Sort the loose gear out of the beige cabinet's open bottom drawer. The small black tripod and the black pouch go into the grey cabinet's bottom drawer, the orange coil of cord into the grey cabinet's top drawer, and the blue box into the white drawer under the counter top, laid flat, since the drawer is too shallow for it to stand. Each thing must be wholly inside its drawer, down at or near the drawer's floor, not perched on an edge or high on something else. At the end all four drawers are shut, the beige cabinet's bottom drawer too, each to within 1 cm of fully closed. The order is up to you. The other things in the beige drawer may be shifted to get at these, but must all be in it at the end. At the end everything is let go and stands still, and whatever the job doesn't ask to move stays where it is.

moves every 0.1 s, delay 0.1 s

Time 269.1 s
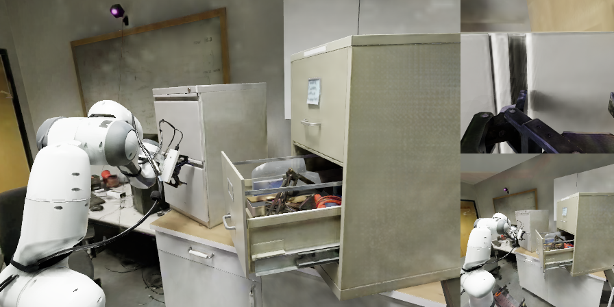C514 R449598552566549557463587468083e416527405

R506501506498498499500
R506502506497498499500
R506502506497498499500
R506502506498498499500
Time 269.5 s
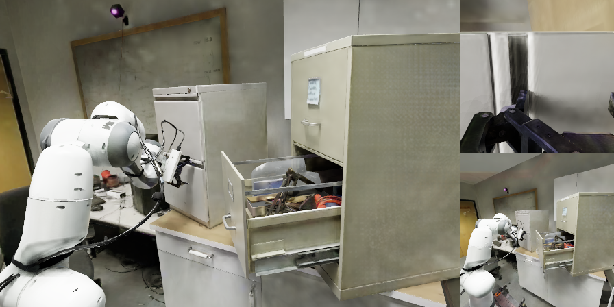C514 R451598553566549557463587467083e417528406

R505501505
R504500504
R503500503
R503499502
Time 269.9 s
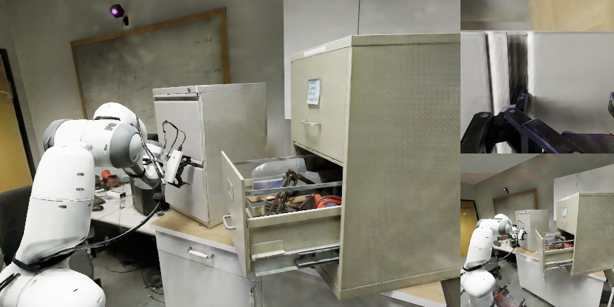C514 R451599554566550557463587467083e417529407

R502499501
R502499501
R502499501
R502499501
R502499501
R502502501
R502505501497499500500
R501515500496499501500
R500524499496499501500
R499534498495499502500
R498543497494499504500
R495549494493499505500
R492555492493499506500
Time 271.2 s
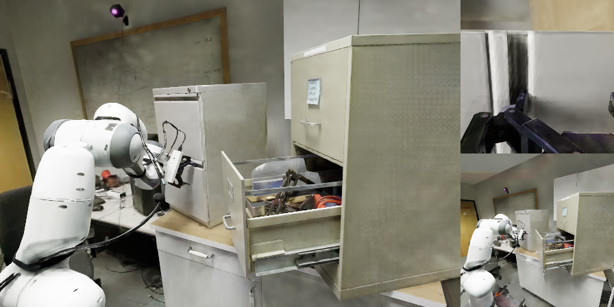C514 R452599555566549557464587467084e417529407

R488555488493499506500
R484555484493499506500
R478555478492500506500
R473555473492500506500
R466555466492500506500
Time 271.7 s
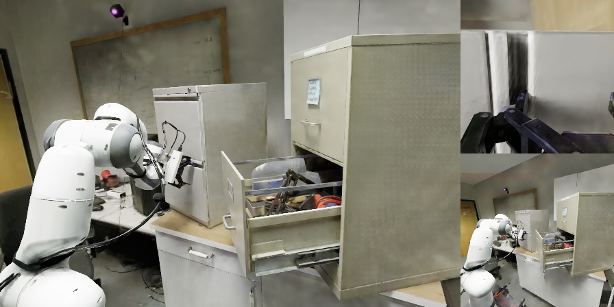C514 R451599555566548557465588467084e417529407

R467555467492500506500
R463555463492500506500
R468555467491500506500
R461555460491500506500
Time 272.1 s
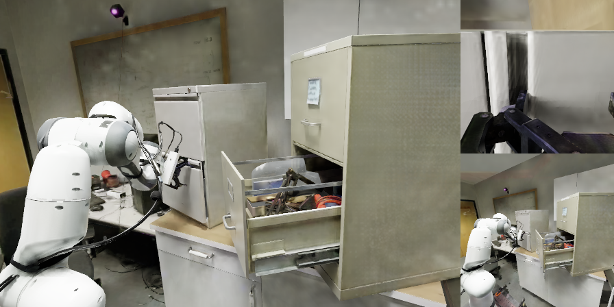C514 R448599551566548558464588468084e416527405

R465555464491500506500
R468555468491500506500
R462555461491500506500
R466555465491500506500
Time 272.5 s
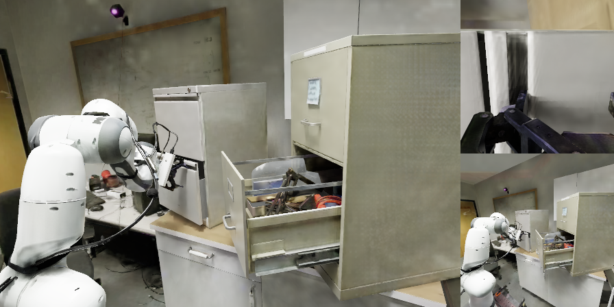C514 R444599548566548558465588468084e413525402

R469555468491500506500
R471555470491500506500
R464555463491500506500
R466555465491500506500
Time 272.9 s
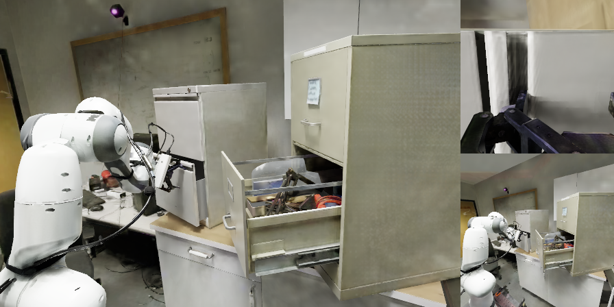C514 R441599545566548559465588468084e412523399

R468555467490500506500
R462555461490500506500
R465555464490501507500
R468555467490501507500
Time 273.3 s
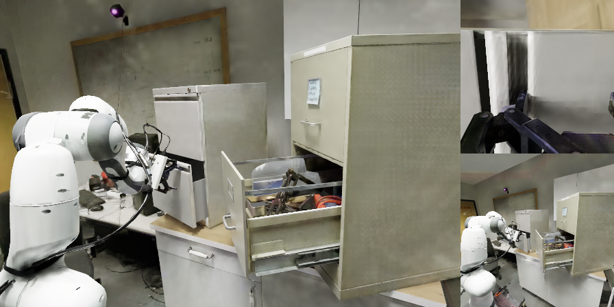C514 R437599541566547559465588468084e410522396

R470555469490501507500
R463555462490501507500
R465555464490501507500
R468555466490501507500
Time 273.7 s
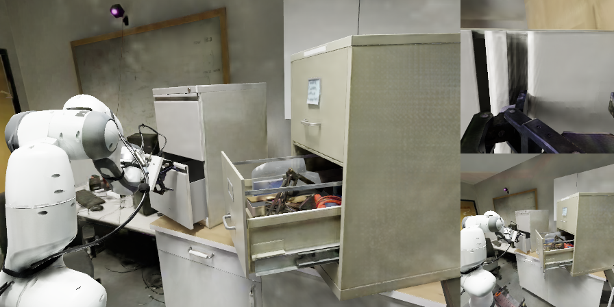C514 R434599538566547559465588468084e408521394

R461555460490500507500
R465555464490500507500
R468555467490500507500
R470555469490501507500
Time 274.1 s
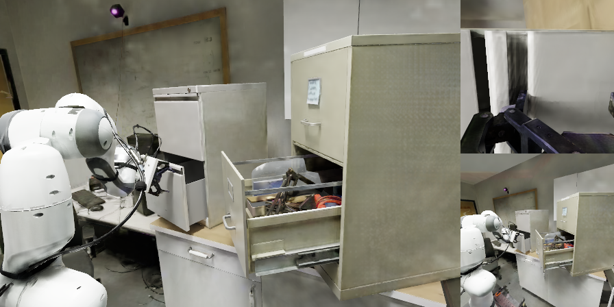C514 R431599535566547559465588468084e406520392

R463555462490501507500
R465555464490501507500
R468555466490501507500
R461555460490500507500
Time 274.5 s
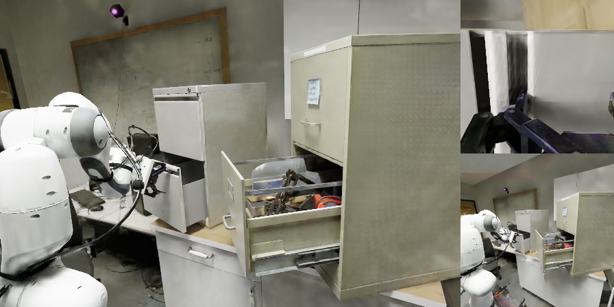C514 R428599532566547558465588468084e405519389

R465555463490500507500
R468555466490500507500
R470555468490500507500
R463555462490501507500
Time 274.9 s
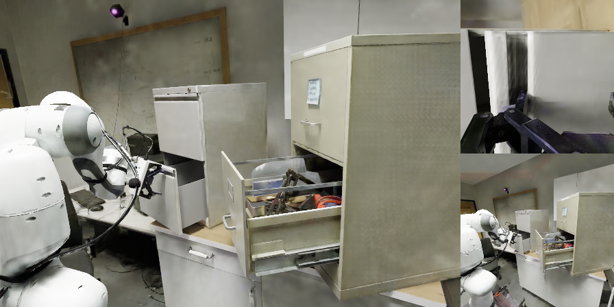C514 R424599528566547559465588468084e403518386

R466555464490501507500
R468555466490501507500
R462555460490500507500
R466555464490500507500
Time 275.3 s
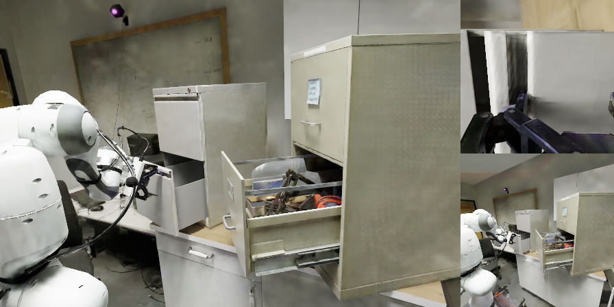C514 R421599525566547559465588469084e401517384

R469555467490500507500
R471555469490500507500
R464555462490500507500
R466555464490500506500
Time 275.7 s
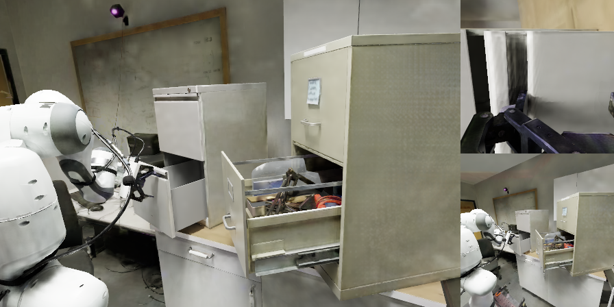C514 R417599522566547559465588469084e400517380

R469555466490500506500
R462555460490500506500
R466555463489500507500
R467555464489500507500
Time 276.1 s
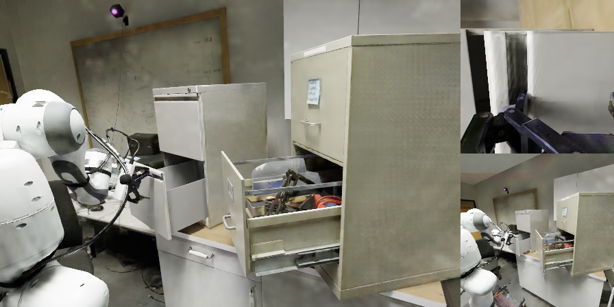C514 R414599519566547559465588469084e398516378

R461555458489500507500
R465555462489500507500
R469555466489500506500
R465555462490500506500
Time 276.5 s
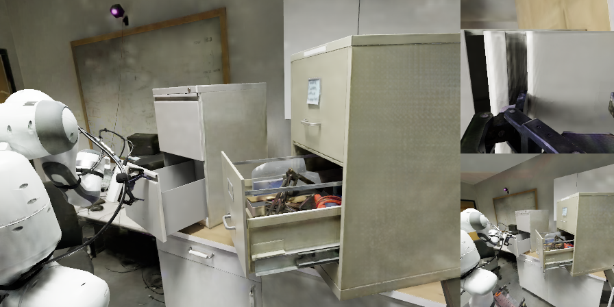C514 R409599514566547559465588469084e396516375

R469555466490500506500
R470555466490500507500
R468555464489500507500
R465555462489500507500
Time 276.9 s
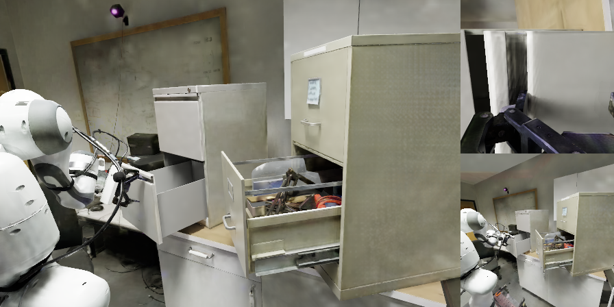C514 R406599511566547559465588469084e395516372

R468555465489500506500
R472555468489500506500
R472555468489500506500
R472555468489500507500
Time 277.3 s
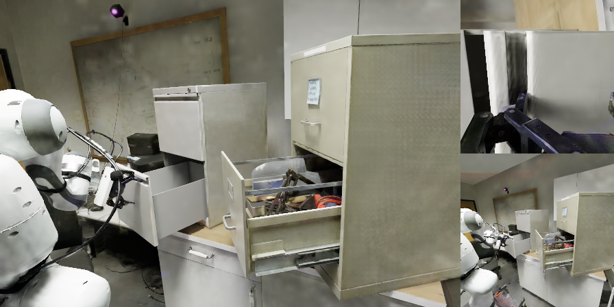C514 R402599508566547559465588469084e394516369

R471555468489500507500
R471555467489499507500
R472555468489499506500
R472555468489499506500
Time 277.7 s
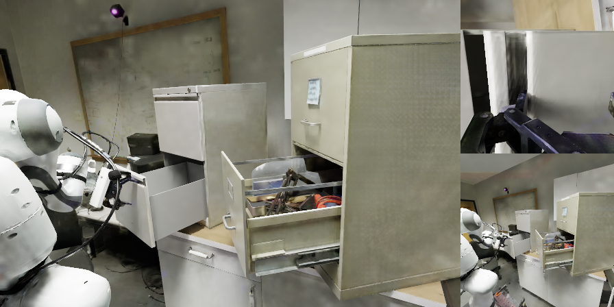C514 R400599505566547559465588469084e393516367

R473555469489500506500
R475555470489500506500
R476555472490500506500
R477555473490500507500
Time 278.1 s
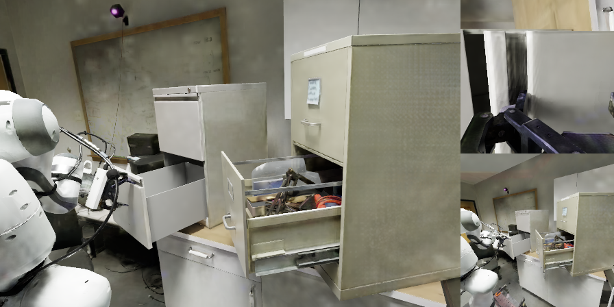C514 R397599503566547559465588469084e393516366

R478555474489500507500
R479555474489500507500
R479555474489500507500
R479555474489500507500
R479555474489500507500
R479555474489500507500
R479555474489500507500
R479555474489500507500
R480549476490500506500
R482542478490500506500
R487526482491500505500
R491509487492500504500
R486495482492500503500
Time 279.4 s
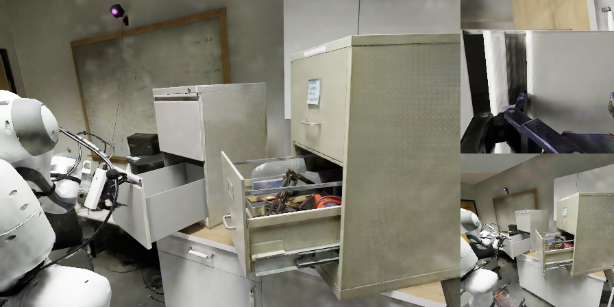C514 R397599503566548558464588469084e392516365

R483482477493499502500
R482473471495500502476
R487465467497502501476
R503464466497505502480
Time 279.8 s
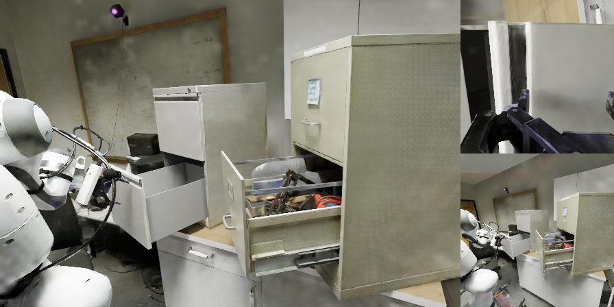C514 R390595500563553557460585465075e392516360

R516467466497508503490
R532472469497511506500
R541476471497512507500
R545480472496513509500
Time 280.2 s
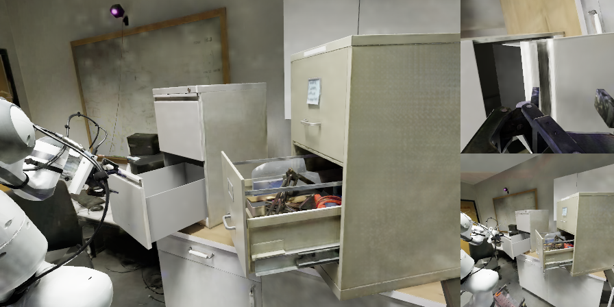C514 R393584494563556554453583470060e391517350

R545481472496513509500
R544482472496513510500
R542481473496512510500
R540480474496512510500
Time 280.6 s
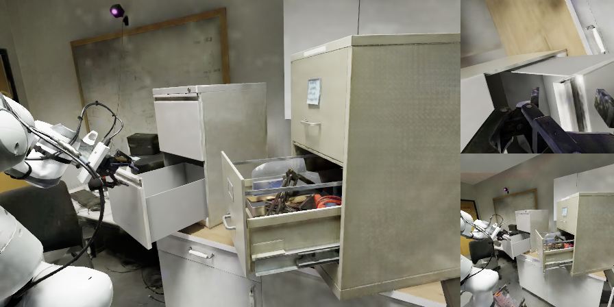C514 R407577490564562546441577478060e393518345

R540479475496512510500
R539479476496512511500
R539479477496512511500
R539480477496512511500
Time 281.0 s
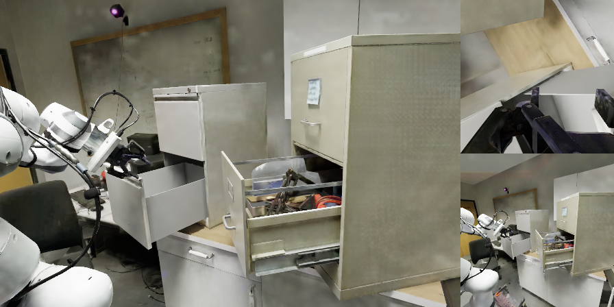C514 R420569485562568539430570487060e394519341

R538480478496512511500
R537480478496511512500
R536480478496511512500
R536481479496511513500
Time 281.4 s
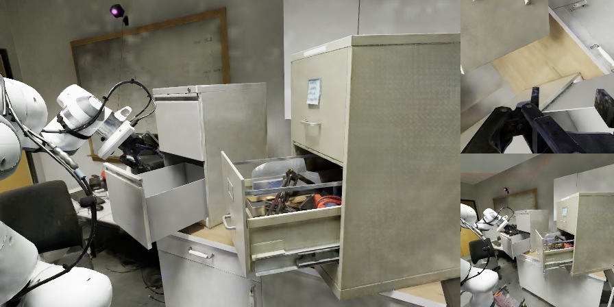C514 R433562481559574531422563498060e395519340

R536483479496511513500
R534485481496510513500
R535489484496510513500
R536492486496510514500
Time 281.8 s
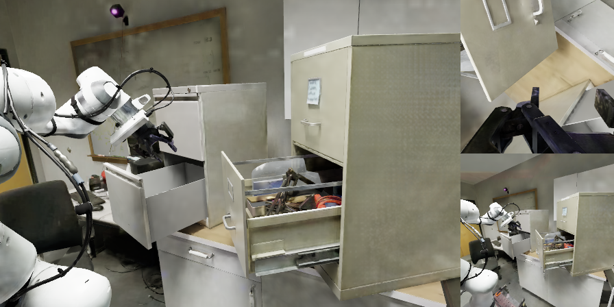C514 R448555475553581525415552511060e396518341

R536495488496510514500
R537498489496510514500
R537501490496510515500
R537503491497510515500
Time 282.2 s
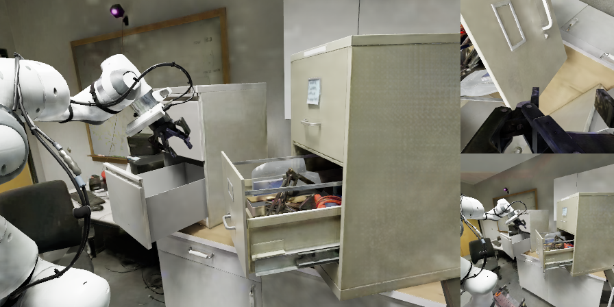C514 R460552472547586519412544521060e398517345

R537504492497510515500
R538504492497510515500
R537504492497510515500
R537504493497509516500
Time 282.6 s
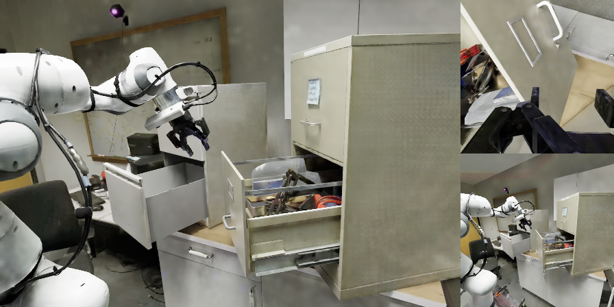C514 R476553468538591514412531536060e402516352

R537504494498509516500
R538503495498509516500
R538503495498509516500
R538502496499509516500
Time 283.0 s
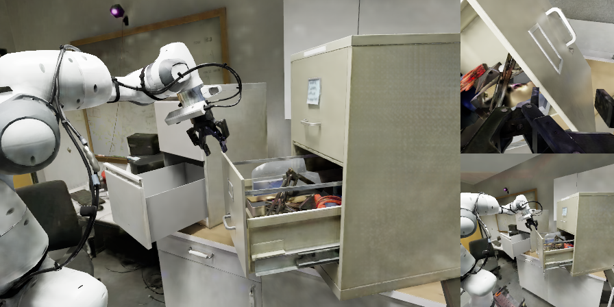C514 R488554465529595510414522546060e406515359

R538502497499509516500
R538505498499508516500
R538507498499508515500
R531508500500506514500
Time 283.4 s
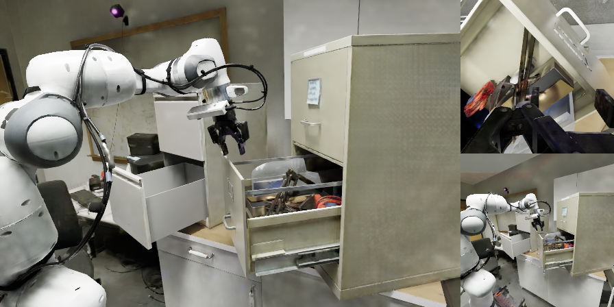C514 R502555462519598508419511558060e413515369

R524519502500504512500
R517529503500502511500
R508527503500500509500
R499528504500498507500
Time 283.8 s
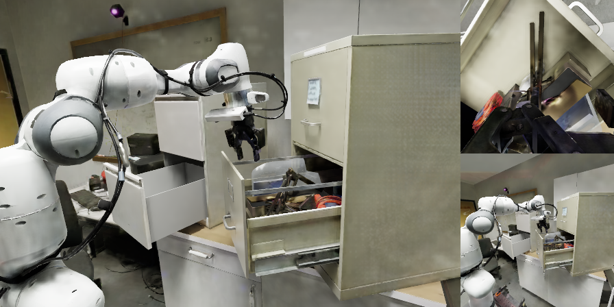C514 R513561460511599506424505565060e419517377

R493527504501497505500
R485521504503496504500
R478516502503496504500
R471510500503496504500
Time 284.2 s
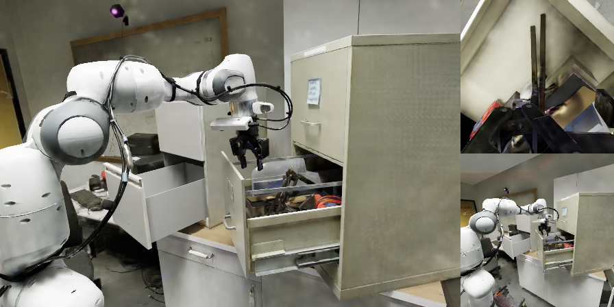C514 R514569461509600504425505566060e420518378

R466504499503497504500
R461502497503497503500
R458501495503498503500
R450502493503498502500
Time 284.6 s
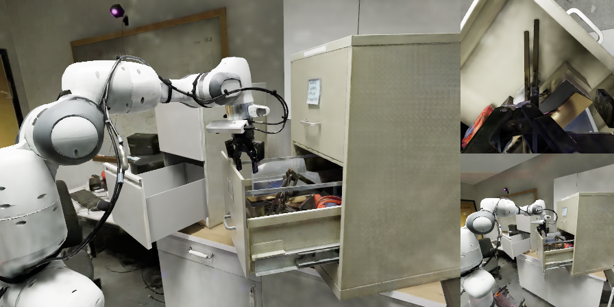C514 R509569461508600504424503565060e418517376

R444502490502498502500
R448503490501498502500
R434504487500497504500
R424504486500496505500
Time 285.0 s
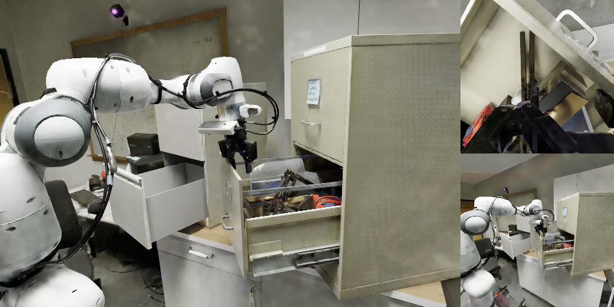C514 R505569460511599507426504567060e414516370

R428504486500495505500
R425504486500495506500
R426504486500495505500
R429504486499496505500
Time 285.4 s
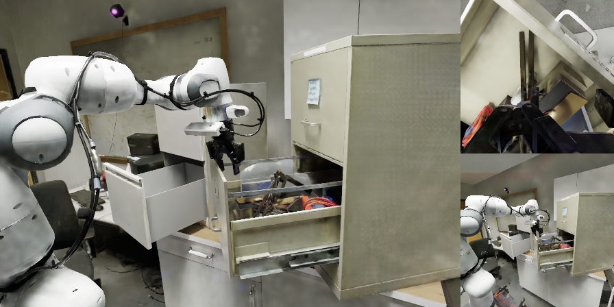C514 R494569458510599507425503566060e410515364

R439504488499496504500
R443504489499496504500
R448504489499496504500
R451504490499496504500
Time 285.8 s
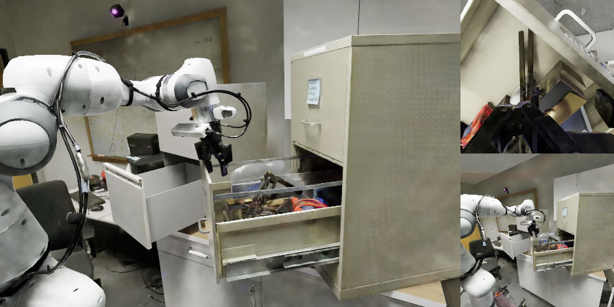C514 R485569457510599507425502566060e406515358

R454504490499497504500
R456504490499497504500
R459504491498497504500
R460504491498496504500
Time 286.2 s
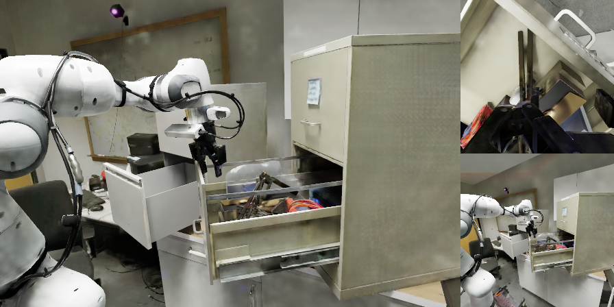C514 R481569456510599508425502566060e404515355

R460504491498496504500
R459504491498496504500
R460504491498496504500
R462504491498496504500
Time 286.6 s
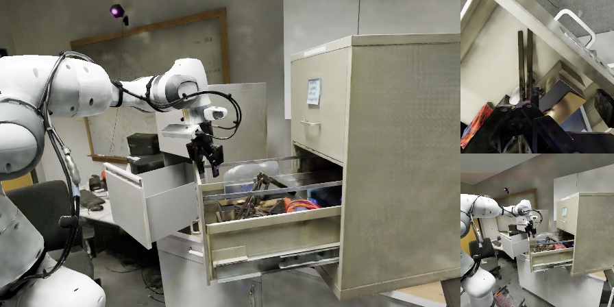C514 R479569456510599508425502566060e403515354

R464504492498496504500
R466504492498497504500
R467504492498497504500
R468503492498497504500
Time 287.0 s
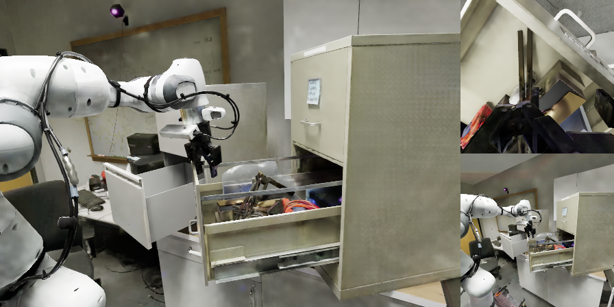C514 R478569456509599508425502566060e402515353

R468503492498496504500
R468503492498496504500
R468503492498496504500
R472504495499496505500
R477504497500495505500
R490506503503493507500
R503507510505491509500
R514508515507489510500
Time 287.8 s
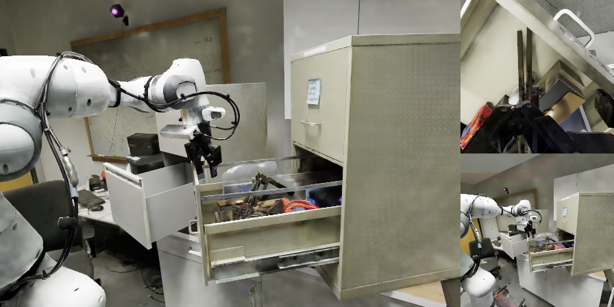C514 R478569456508599509424500565060e403515353

R526508521509489509500
R533507526510489509500
R535506529510489509500
R537505530510489508500
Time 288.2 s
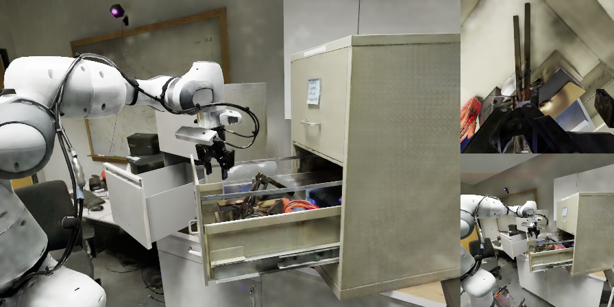C514 R487571459500598518420489560060e408515358

R538504531510488508500
R538504532510488508500
R539503532511489508500
R536503529510489507500
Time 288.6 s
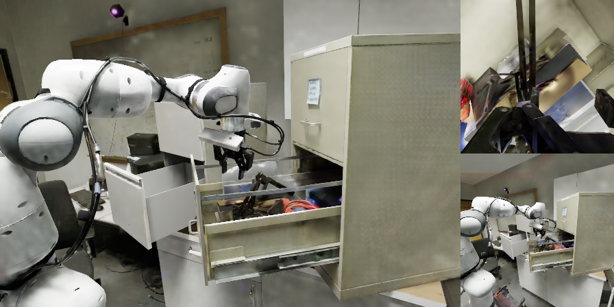C514 R500573465493596527417479552060e415516368

R531502525508490507500
R524501521507490506500
R514499517505491506500
R510498515505492505500
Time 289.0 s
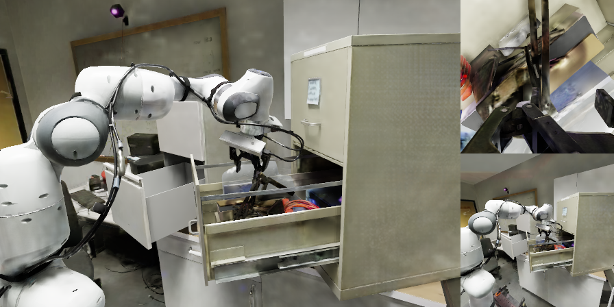C514 R511575471487593533416472546060e422518378

R507497513505492505500
R505496511505493505500
R504497510505493505500
R503497509505493505500
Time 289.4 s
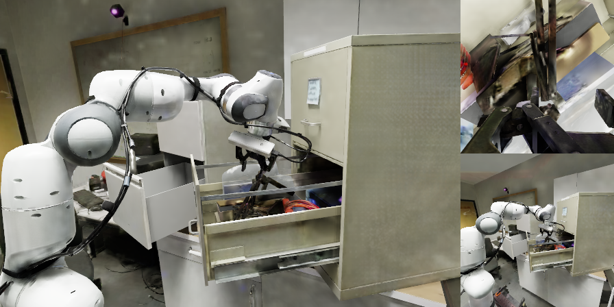C514 R515575474485592535415470543060e426520383

R502497509505493505500
R502497509504494504500
R500497508504494504500
R498497507504494504500
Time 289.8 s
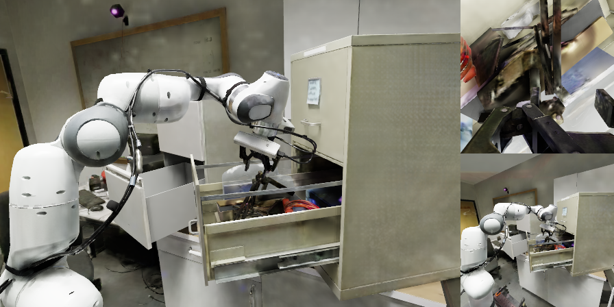C514 R518576475483592537415468541060e429522386

R496497506504494504500
R495497505503495504500
R494497504503495504500
R493496504503495504500
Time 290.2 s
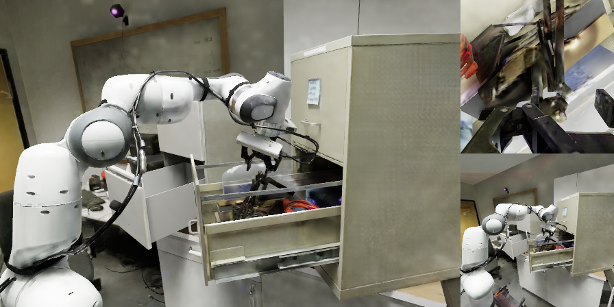C514 R519576476482591537415467541060e430523387

R492496504503495504500
R492496503504495503500
R494497503503496502500
R496499502502498502500
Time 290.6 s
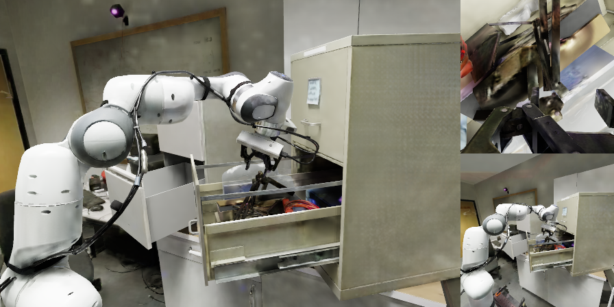C514 R518575476479590538414465537060e431523388

R497499501
R498500501
hold
hold
